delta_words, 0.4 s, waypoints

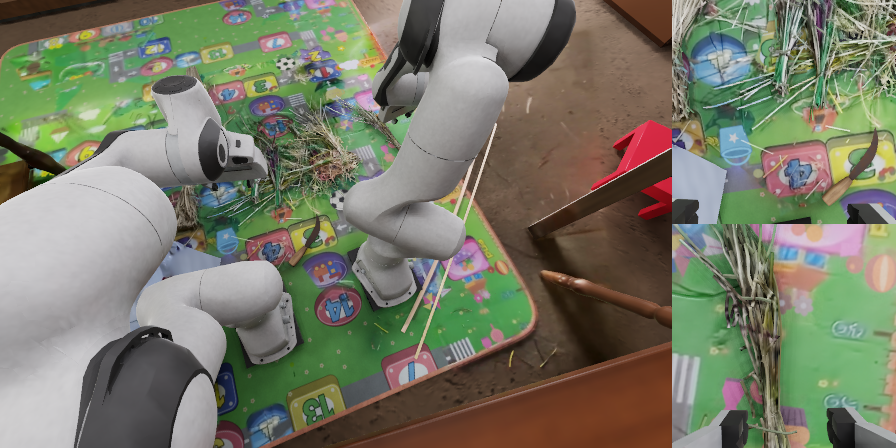R 238 746 717, 2 100 2, 87 -2 49, 46. L -273 588 341, -3 100 -9, 99 4 14, 78. Camera 860, 0 93 37, 100 0 0

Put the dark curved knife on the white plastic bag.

R left 4 up 57 near 13 tipnear 1 ccw 1 tipleft 1 close 1 L right 50 down 36 near 5 tipnear 2 cw 9
